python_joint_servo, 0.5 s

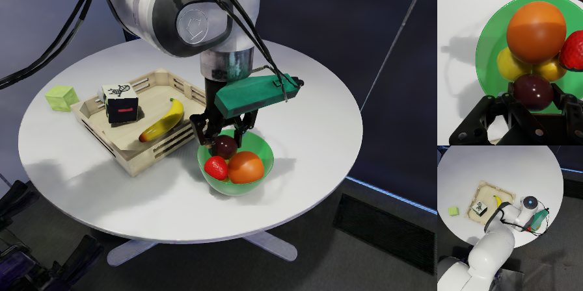R joints -15 39 -8 -107 2 144 -82, 574 -250 66, -7 -7 -100, -87 49 3, 59. Camera 246 -438 444, 60 38 -70, 54 -84 1
arm.servo_j([-0.259, 0.688, -0.135, -1.859, 0.032, 2.509, -1.438])
arm.gripper.move(0.059)

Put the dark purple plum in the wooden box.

arm.servo_j([-0.259, 0.589, -0.139, -1.913, 0.018, 2.462, -1.436])
arm.gripper.move(0.020)
